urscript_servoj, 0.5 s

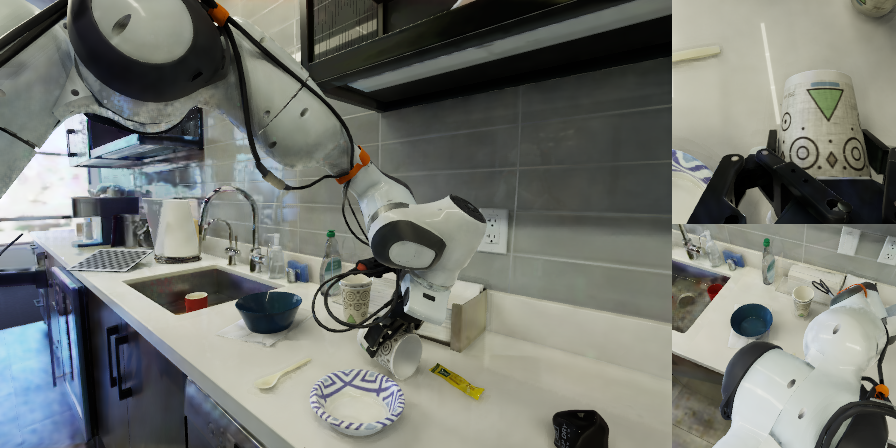R joints -9 32 -8 -100 42 120 59, 651 -68 40, 9 51 -86, 99 -17 0, 72. Camera 107 -435 359, 73 67 -10, 68 -74 0
servoj([-0.1507, 0.5567, -0.1447, -1.7409, 0.7274, 2.1023, 1.0349])
rq_move(34)

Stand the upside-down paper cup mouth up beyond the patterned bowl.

servoj([-0.0433, 0.4526, -0.2028, -1.7730, 0.5210, 2.1515, 1.1777])
rq_move(37)
